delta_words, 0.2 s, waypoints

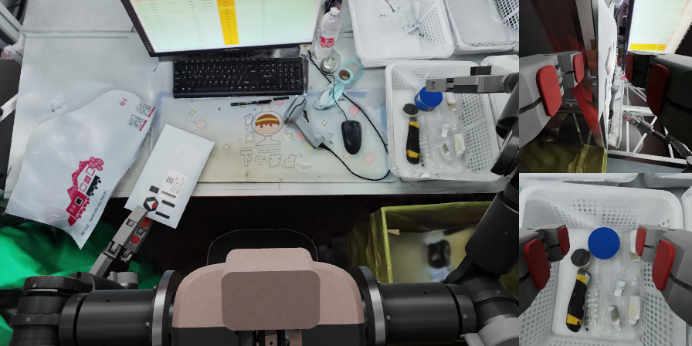R 563 965 527, -2 88 47, 100 1 2, 94. L -351 1097 158, 43 14 89, 5 -99 12, 63. Camera 1121, 0 97 26, 100 0 0

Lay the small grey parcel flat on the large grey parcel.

R right 0 close 1 L right 10 down 2 away 18 tipaway 0 close 10
